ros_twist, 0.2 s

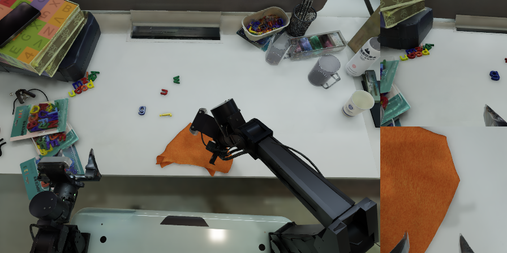R 304 -116 105, 36 19 -91, 85 -46 24, 42. L 243 296 124, 98 -1 -18, -1 -100 4, 88. Camera 13 -31 868, 39 0 -92, 0 -100 0

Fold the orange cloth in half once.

right_twist: {linear: {x: 0.011, y: 0.031, z: -0.007}, angular: {x: -0.11, y: 0.17, z: 0.11}}
right_gripper: {position: 0.036}
left_twist: {linear: {x: 0.000, y: 0.000, z: 0.000}, angular: {x: 0.00, y: 0.00, z: 0.00}}
left_gripper: {position: 0.088}
